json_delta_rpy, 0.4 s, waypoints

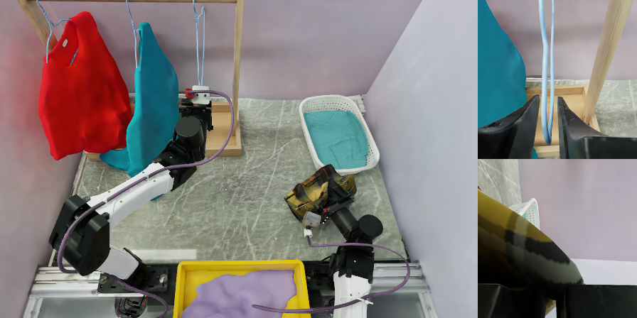R 238 -280 184, 89 45 -3, 3 1 100, 7. L 419 108 330, 100 -2 5, -2 -100 -5, 20. Camera -173 29 974, 53 -4 -85, -2 -100 4

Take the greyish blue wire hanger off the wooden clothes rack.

{"right": {"position": {"x": 0.0, "y": 0.1, "z": -0.1}, "rotation": {"roll": -0.1, "pitch": 0.0, "yaw": 0.1}, "grip": 0.00}, "left": {"position": {"x": 3.0, "y": 0.4, "z": 13.6}, "rotation": {"roll": -1.2, "pitch": -3.5, "yaw": 1.4}}}
